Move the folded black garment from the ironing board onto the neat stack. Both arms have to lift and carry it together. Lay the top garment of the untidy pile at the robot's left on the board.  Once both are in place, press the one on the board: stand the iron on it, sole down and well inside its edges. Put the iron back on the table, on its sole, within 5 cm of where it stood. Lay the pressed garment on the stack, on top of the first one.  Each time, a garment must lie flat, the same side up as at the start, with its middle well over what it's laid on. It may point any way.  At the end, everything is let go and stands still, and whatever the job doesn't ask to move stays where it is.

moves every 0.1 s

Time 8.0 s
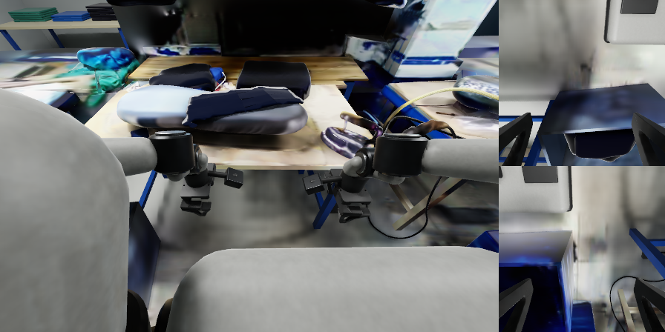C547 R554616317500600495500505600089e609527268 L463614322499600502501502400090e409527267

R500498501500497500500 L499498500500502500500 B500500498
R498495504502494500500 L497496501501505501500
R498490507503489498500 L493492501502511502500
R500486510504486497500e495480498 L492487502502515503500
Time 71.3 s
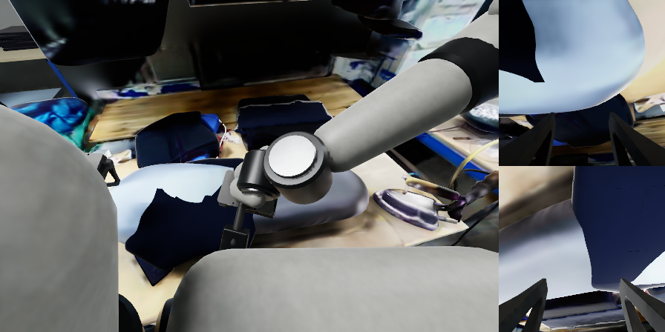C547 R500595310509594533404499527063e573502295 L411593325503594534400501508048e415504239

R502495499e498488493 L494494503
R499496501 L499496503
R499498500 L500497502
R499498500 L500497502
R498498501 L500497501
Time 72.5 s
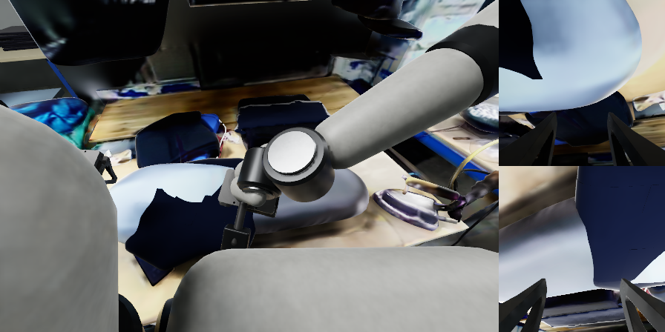C547 R501593310510594533404500527064e573499293 L410592326504594533400501509045e415504240

R510497518499508502500e512502497
R523496535497518504500e523506495
R539495554497528506500e533510491
R559498561495535507500e540512486
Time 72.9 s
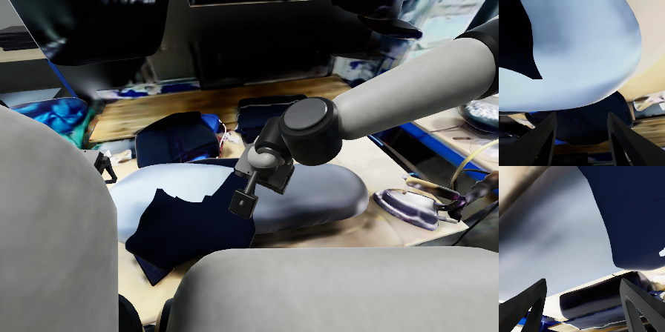C547 R512591326512596527415496552064e582501290 L410592326504594533400501509045e415504240

R580500562493540508500e545514479
R601503558493544509500e547514473
R620507546493548510500e545514467
R633511528492549510500e541512462
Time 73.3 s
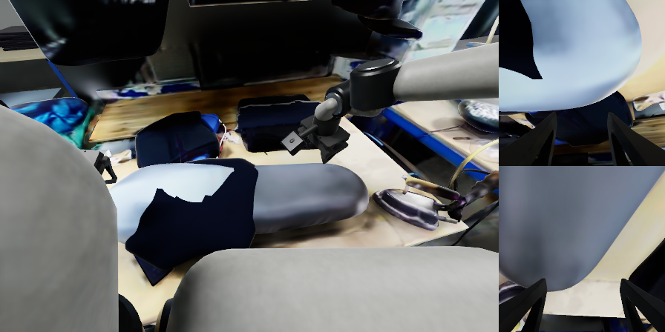C547 R546591347511599513455494589064e597506281 L410592326504594533400501509045e415504240

R640511510493548509500e535510459
R639510492494546508500e528506458
R631508475496543506500e522503460
R617505465497538505500e516500463
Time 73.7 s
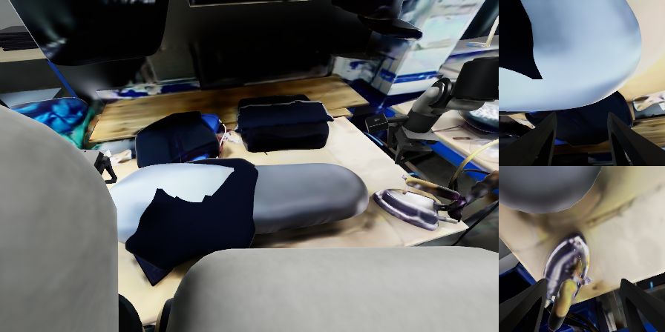C547 R607594346503600501525498597064e610508263 L410592326504594533400501509045e415504240

R597501462498531503500e510498469
R570499467499523502500e506498478
R539499478499513501500e503498487
R514501490499505501500e501499496
